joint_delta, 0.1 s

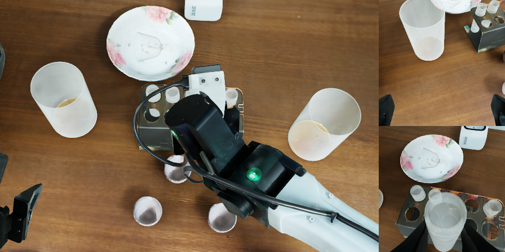R joints 47 75 56 -25 28 27, 303 -30 220, 78 18 -61, 19 -98 -4, 28. L joints 44 33 49 -78 44 52, 164 247 234, 72 -26 -64, -33 -94 0, 87. Camera 4 3 856, 38 -4 -92, 1 -100 4

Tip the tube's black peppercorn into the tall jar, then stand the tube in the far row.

R548538447591670389496 L500500500500500500501
